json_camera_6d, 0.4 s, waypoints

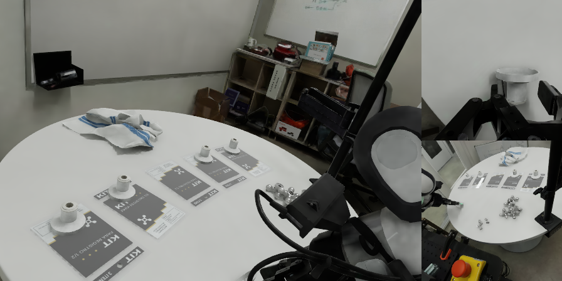R 76 218 439, -62 48 61, 62 -17 77, 45. Camera 403, 25 -88 -41
{"arm": {"position": [0.076, 0.218, 0.439], "rotation": [-0.475, -0.859, 0.191, 0.620, -0.173, 0.765], "gripper": 0.045}}

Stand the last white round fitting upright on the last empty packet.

{"arm": {"position": [0.069, 0.239, 0.449], "rotation": [-0.483, -0.854, 0.193, 0.619, -0.177, 0.766], "gripper": 0.046}}
